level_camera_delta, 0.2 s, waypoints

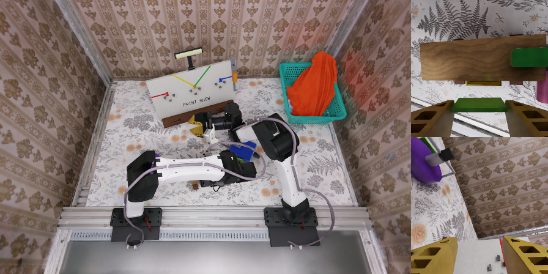R -79 812 514, -100 3 -8, -5 -96 27, 41. L -3 834 296, -26 91 32, 95 18 26, 45. Camera 949, -2 87 49, 100 3 0

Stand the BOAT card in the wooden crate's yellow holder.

R500500500500500500501 L491509507504501505493
